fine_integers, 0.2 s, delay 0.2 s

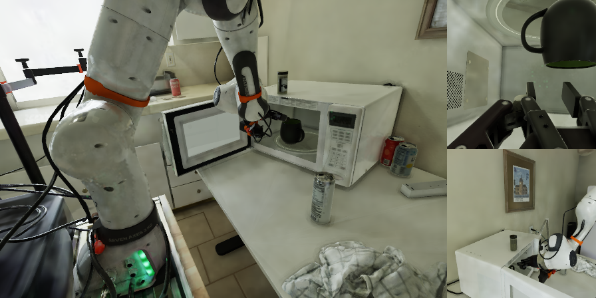R 661 289 210, 90 3 -44, -5 100 -3, 36. Camera 45 -461 519, 36 84 -42, 90 -43 -8
66078,28856,21036,-643,20238,5,3649

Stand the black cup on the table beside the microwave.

67847,29678,20772,-836,19729,103,3672
